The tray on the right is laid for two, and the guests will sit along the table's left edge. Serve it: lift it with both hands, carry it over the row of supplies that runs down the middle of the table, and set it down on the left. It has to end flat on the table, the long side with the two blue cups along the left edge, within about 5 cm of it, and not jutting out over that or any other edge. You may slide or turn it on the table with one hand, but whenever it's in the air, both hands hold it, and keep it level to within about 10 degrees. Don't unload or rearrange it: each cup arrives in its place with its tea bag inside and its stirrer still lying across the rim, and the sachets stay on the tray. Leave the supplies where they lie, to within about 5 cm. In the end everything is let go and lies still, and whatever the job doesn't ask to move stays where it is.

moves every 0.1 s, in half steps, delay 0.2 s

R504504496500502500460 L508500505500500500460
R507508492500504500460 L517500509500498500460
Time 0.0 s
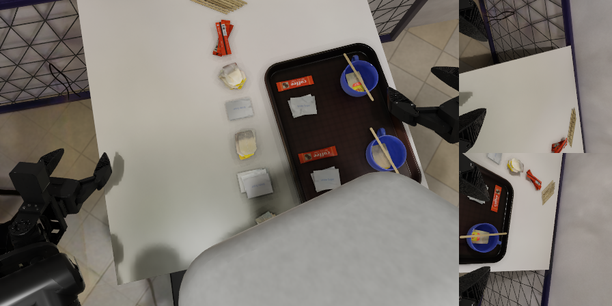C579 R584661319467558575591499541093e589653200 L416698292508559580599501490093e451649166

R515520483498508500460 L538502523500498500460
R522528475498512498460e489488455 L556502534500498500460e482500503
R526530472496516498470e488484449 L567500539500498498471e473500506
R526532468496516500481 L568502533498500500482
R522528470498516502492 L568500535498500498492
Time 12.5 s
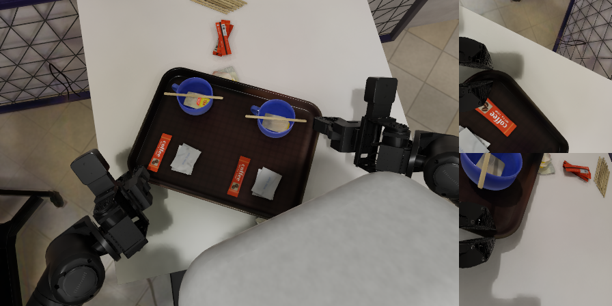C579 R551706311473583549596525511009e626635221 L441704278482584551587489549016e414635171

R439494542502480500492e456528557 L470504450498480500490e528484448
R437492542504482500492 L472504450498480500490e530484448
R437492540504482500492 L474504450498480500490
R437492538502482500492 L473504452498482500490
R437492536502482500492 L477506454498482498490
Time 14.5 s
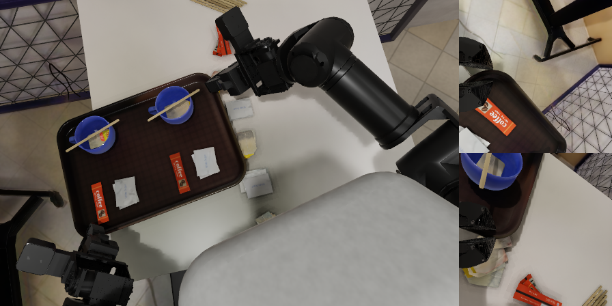C579 R484707335448583523570525567009e578636272 L417704242454584530540489591016e437623142

R461496515502490498492 L502512478498490498490
R469504512502492498492 L503520484498492498490
R465512512502492500492 L501528482498492498490
R475508510502494500492 L503524484498494498490
R485502509e487478515 L505518488e492500501
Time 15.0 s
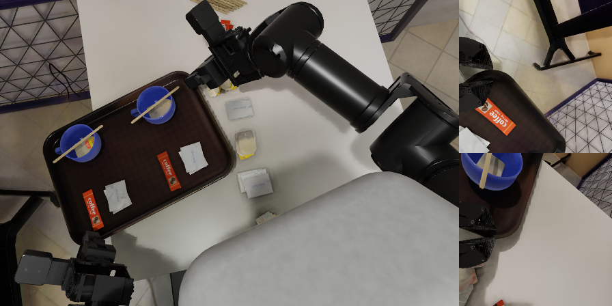C579 R471709337446583517563525574009e566630278 L415706238451584525530489595015e441623141

R485500509502496500492e487478515 L507516490498496498490e488498503
R493508510 L509522491
R497514508 L509528493
R500514506 L507526492
R502506504 L509518493
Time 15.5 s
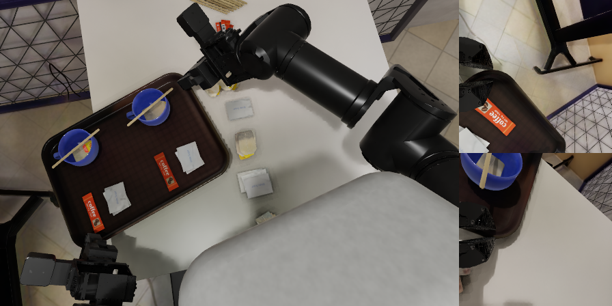C579 R468713338446582516560525576009e561627279 L414710237450584523526489596015e441625142

R504506502 L509518491
R504510502 L509520491e492496499
R504512502 L511522491e492498501
R506510502 L511518491
R506508502 L511516491
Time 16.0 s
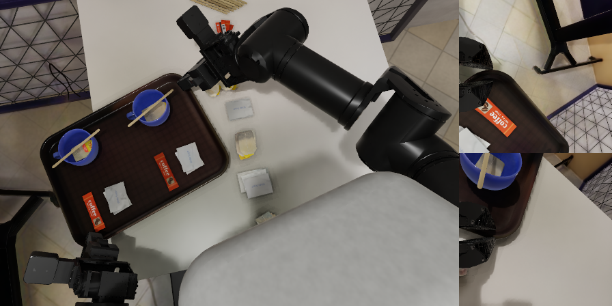C579 R467715339445582517560525576009e559627279 L414713237450583523526489596016e441626143

R506510500e501490508 L509516491
R506508500e501488508 L509516491
R506506502 L511514491
R506502504 L513510491
R506500504 L513510491
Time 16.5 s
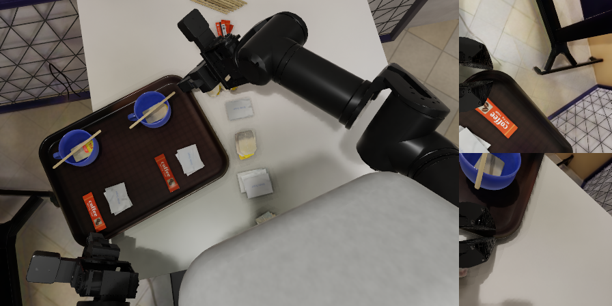C579 R467717338445582517560525576009e559626280 L414715237450583523526490596015e440627143

R506500504 L511510491
R506500504 L511508491
R504500502 L511508491
R504500502 L509508493
L507506492
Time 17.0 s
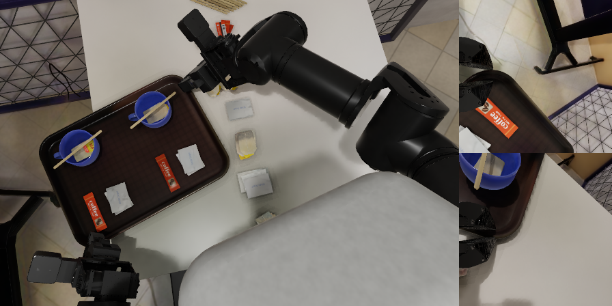C579 R467717338445582516560525576009e559626280 L414716237450583523526489596015e440627143

L504504494
L502504494
L502504496
L502504496
L502502496
L502502496
L502502496
L502502496
L500502496
L500502496
L500502496
R500500502500500500516 L500502496500500500514
R500500502500500500516 L500502496500500500512
R500500500500500500513 L500502498500500500509
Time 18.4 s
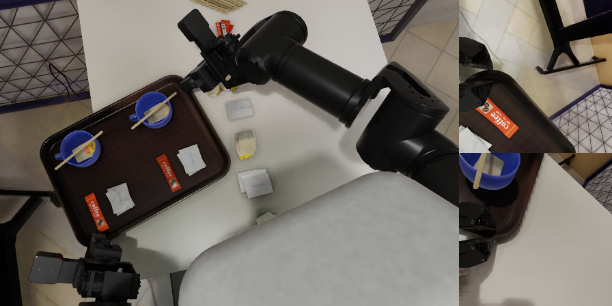C579 R467717339446582516560524576010e559626280 L415716236451584523526489596016e441627143

R495502488498500502505 L500496506
R493502487 L500496506
R493504487 L500498506
R495502492 L500498504
R496502494
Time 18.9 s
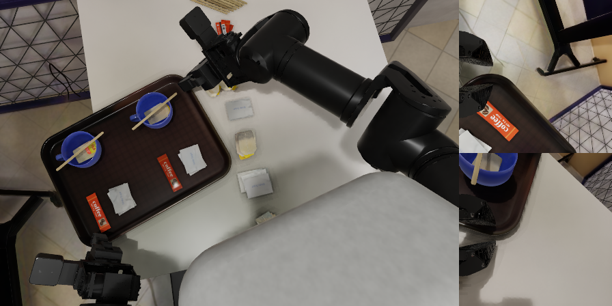C579 R468717340446582518561524576023e559626280 L415717235451584522526490596026e441626143

R500492498 L500484502
R502482502 L498470500
R507460511 L498436494
R509440517 L497408490
R506428523 L499410516500512500500
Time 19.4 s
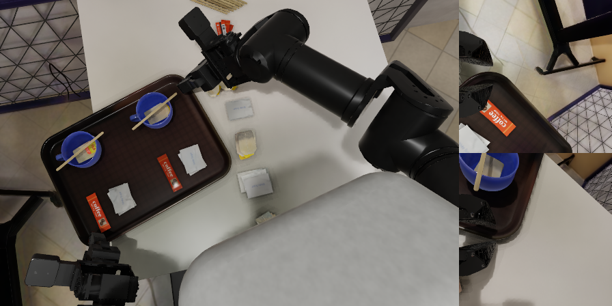C579 R468715339446583516560525576023e560625280 L415712235451584523526489596026e439624142

R507428521 L499424538500524502500
R511436509504494500500 L500454560502530504500e451494519
R516442499506490500500 L503482570502534504500e452514533
R512460497504494500500 L502492552502524502500
R513478485504490498500 L502494552502524502500
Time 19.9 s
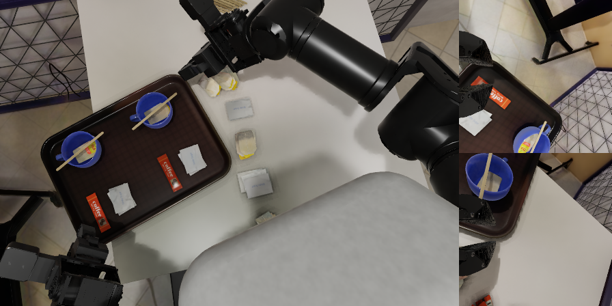C579 R471700340446582515558524578023e567622284 L416695243455584530542490590026e429618142

R519488465506482498500 L509498565500532502500
R516492473506486498500 L502496550500522504500
R516498469506486498500 L504496550502522504540
R517500457506480498500 L514500561500532502540
R514502469504486498500 L509498547500524502540
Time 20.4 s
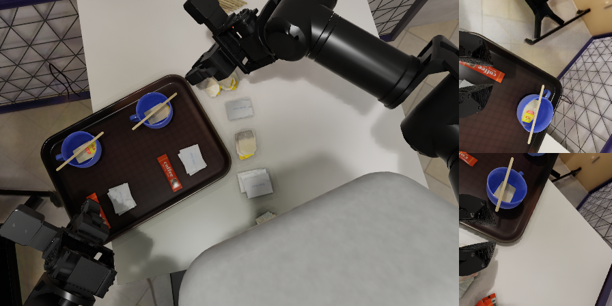C579 R475695335445582513550520584023e575621284 L418694257462583540561490578031e418620151

R512500469504486498500 L507496549502524504528e471508536
R517500459506482498500 L518500561500532504517e464508550
R514500471506488498500 L509498547502522502508
R510500469506486498500 L513498547502522502500
R513500457506480498500 L522502556500532504500
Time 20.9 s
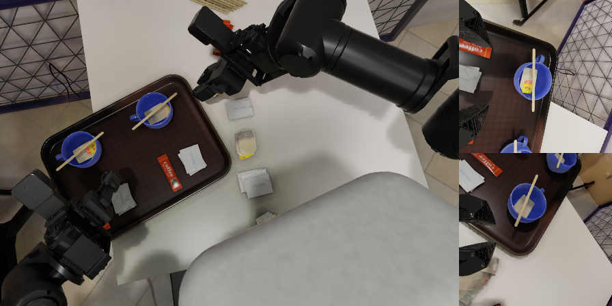C579 R479695325444583508537516591023e583621284 L422694271472582549579491561080e408622162

R512500469504486498500 L513498545502522504500
R510496473506486498500 L515500543500522502500
R513496463508482499500 L528504554498532502500
R508498471504486500500 L513500543502522504500
R508498469504486500500 L517500541502522502500
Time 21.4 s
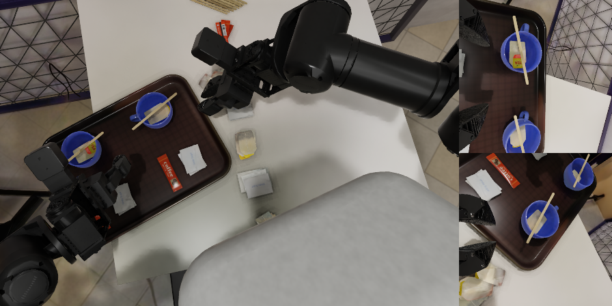C579 R482696316445583504524511596023e588620283 L428694283483582555591491541082e401621174

R513498463508482499500 L532506550498532502500
R508498469504486498500 L517500541500522504500
R506498468504486498500 L519500541502522502500
R509498463508482499500 L534506551500532502500
R506498468506486498500 L519500541500522504500
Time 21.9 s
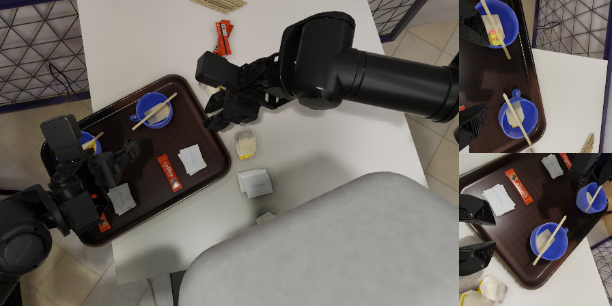C579 R484696307445584500511508599023e593619282 L434694294495581558598493519082e396622187

R506498468504486498500e510504495 L523500542502522502500
R509498461506482498500e515502493 L539506549500532502500
R506500466504486500500 L527502538500520502500
R507502464504486500500 L529498542502520502500
R507500460506482498500 L543506547500532502500
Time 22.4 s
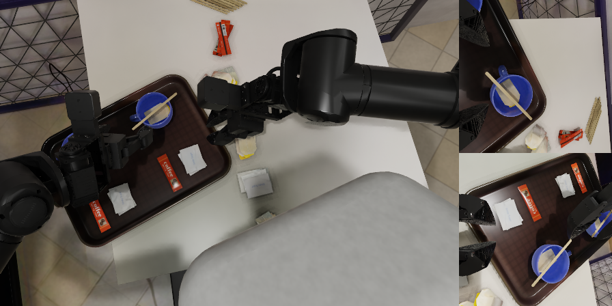C579 R486696298446584496497503600023e596618282 L441695305507581558600495495082e397625200

R504500466504486498500 L531502538500522502500
R504498468506486498500 L531502536502520502500
R505500462506482498500 L545506543500530502500
R502500466504486500500 L536504535500522500500
R504500468506486500500 L535502537502522502500
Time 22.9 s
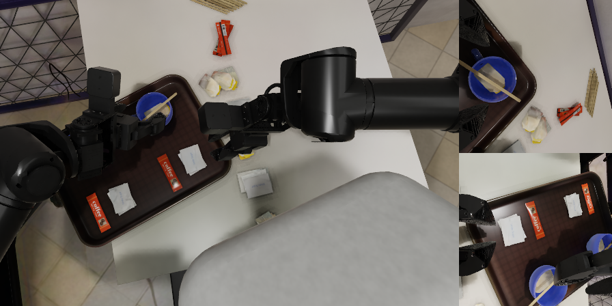C579 R487696289448585493484499599023e597617282 L451696315519581555596497472082e400628212

R505500462506482498500 L547508539500530502500
R502500466504486498500 L542504533500522502500
R500500468506486498500e498506498 L540506533500522502500
R501500460506482498500e496506498 L551510538500530502500
R497500458502486500500 L540506531500522502500
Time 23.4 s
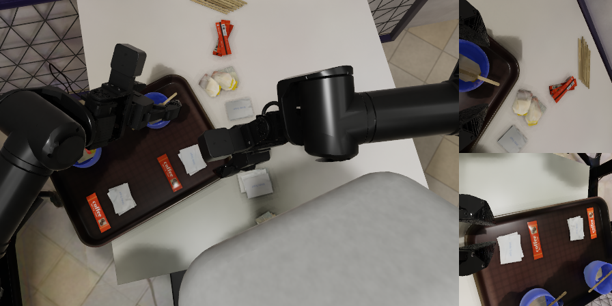C579 R489697281451586490471495596023e598616282 L461696324530581550587498451082e404628225

R498502468504488500500 L536504525500518502500
R498500472504488500500 L534506525500520502500
R498500472504488500500 L536504525500518502500
R499498480504490500500 L527506520500514502500
R499498482502492500500 L521504514500510502500
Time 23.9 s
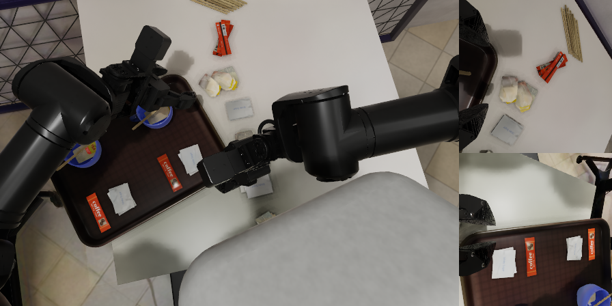C579 R489698272453587487460492591023e597616282 L471698332539581543576499435082e408627236

R497498488502494500500 L513506509500508502500
R497498490 L513504509500508500500
R499498492502496500500 L510504507500506500500
R499498492 L510502507500504502500
R499498492502496500500 L510504507500504502500e513506509
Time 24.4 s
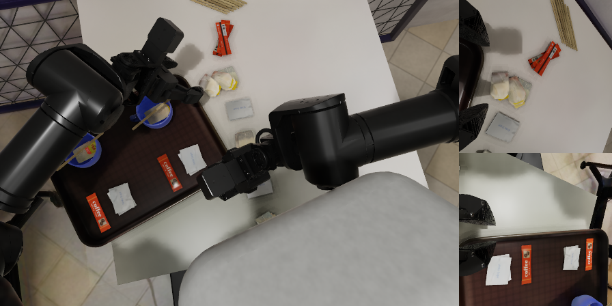C579 R489698268454587486455491589023e596616283 L476698335542582540569499428082e411625242

R498498494 L512504507500506500500
R498498494502496500500 L510504505
R498496496 L504502502
R498496498
hold
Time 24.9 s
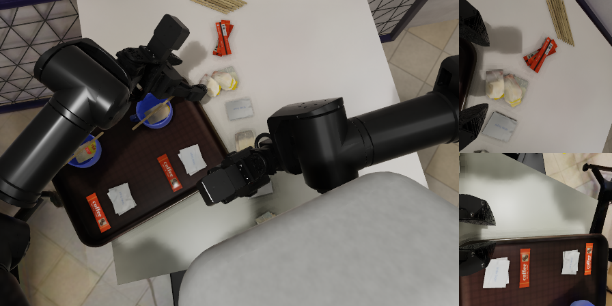C579 R489698266454588485453490588023e595616283 L479699337543582539567500426082e413626244

hold
L506510500498500502500
L512518501
L524530500498498504500
L532542500498496504500
L536552495496498502500
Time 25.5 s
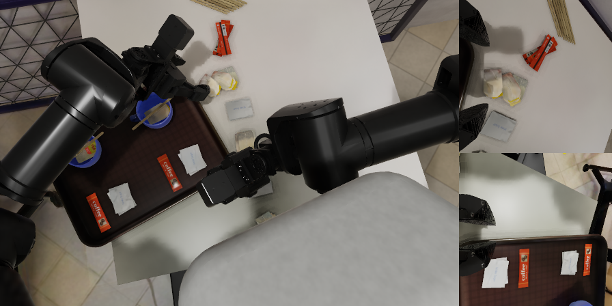C579 R489698266454588485452490587023e595616283 L480701337542582538567500426082e415627245

L530556496496496502500
L516558497
L510560497
L500550494
L500536494
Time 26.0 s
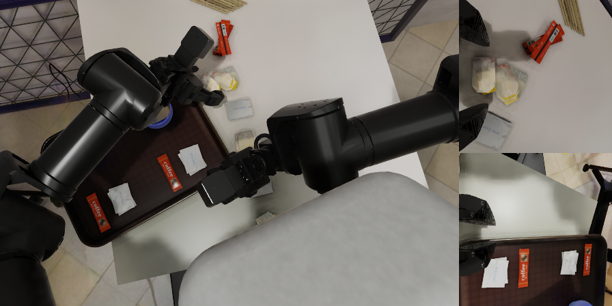C579 R488698266454588485452490587023e595616283 L487713338540584538569500428082e423632247

L500522498
L500516498
L502508496500500500468
L500504496500500500468
L500502498500500500475
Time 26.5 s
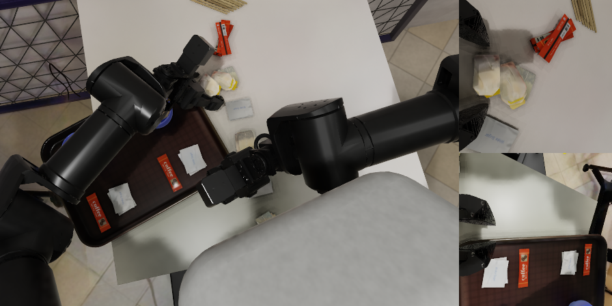C579 R488698266454588485452490587023e595616283 L487720337539584538569500428079e425634246

L500502500500500500491
L500502500500500500492
L498502500500500500492
L498502500500500500492
L500494498
L500488498
L500474500
L498464504
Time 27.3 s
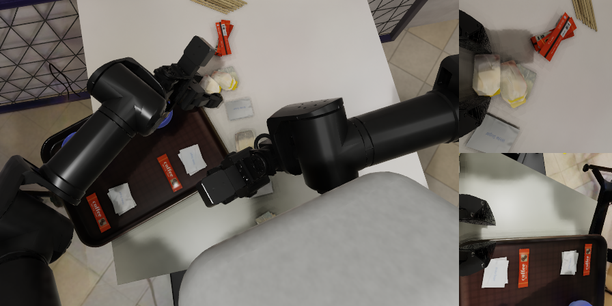C579 R488698266454588485452490587023e595616283 L487720337539584538569500428059e425634246

L500452506
L500448506
L500464506
L498484506e504504498
Le506508496
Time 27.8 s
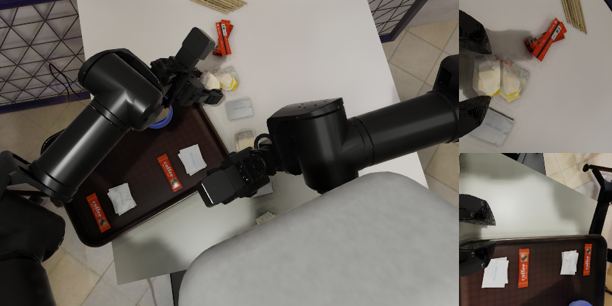C579 R488698266454588485452490587023e595616283 L487711337539584537569500428059e423632247

L504498498
L504498500
hold
hold
hold
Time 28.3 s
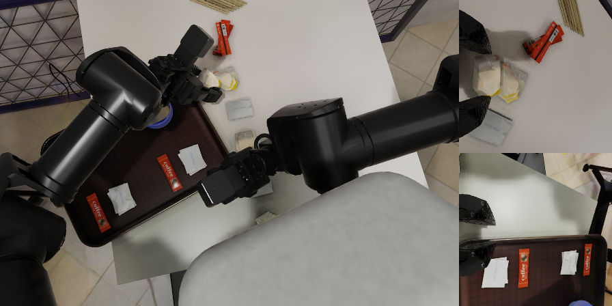C579 R488698266454588485452490587023e595616283 L487710337539584538569500428059e424632247

hold
L506500502496502504490
L514500505493502508490
L529498512489504515490
L537500515482506521490
L545496517483506519490
L537498517487504517490
L523502512489502513490
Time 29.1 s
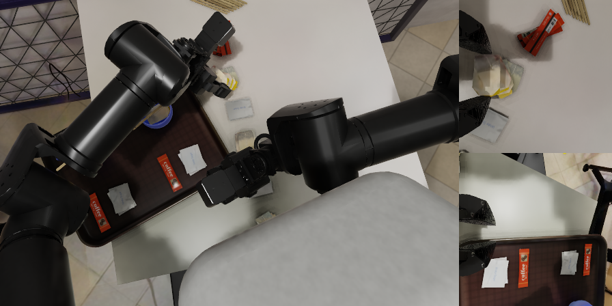C579 R488698266454588485452490587023e595616283 L493710339530591527567500426059e435628257

L514508507493502510490
L506514504495502508490
L506516500496502506490
L506514502
L504510502
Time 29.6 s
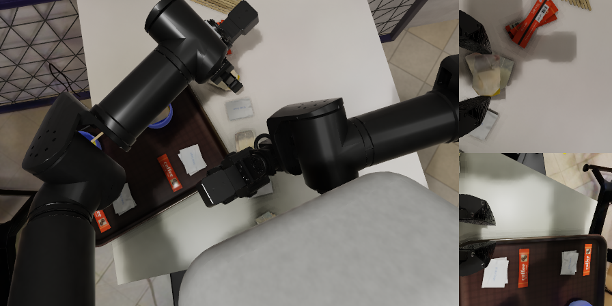C579 R488698266454588485452490587023e595616283 L498712341522596519565500424059e448622266

L500510500e507488509
L500512500e507488509
L490510505
L494510502
L500506500
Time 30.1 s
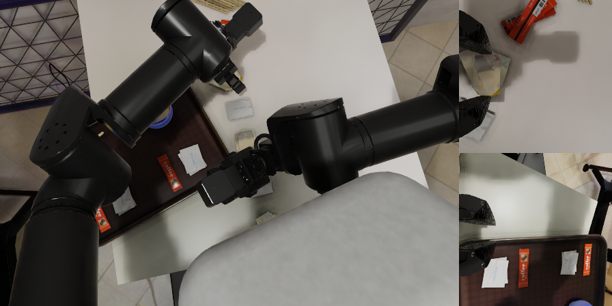C579 R488698266454588485452490587023e595616283 L499714341521596519565500424059e451620267

hold
hold
hold
L500502498498500500514
L500502498498500500514
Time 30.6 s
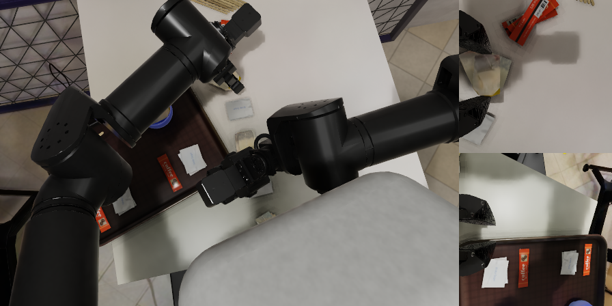C579 R488698266454588485452490587023e595616283 L499715341521596519565501424059e451620267

L500500502500500502511
L500498502500500500505
hold
hold
hold
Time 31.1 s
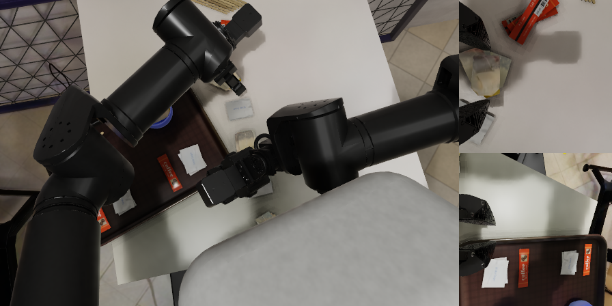C579 R488698266454588485452490587023e595616283 L499715341521596518565500424072e451620267

hold
L500490500
L500482500
L498458502
L496440502
R496500500 L480434505
R492500497 L462438501498502498500
R492502497 L460454501e455466507
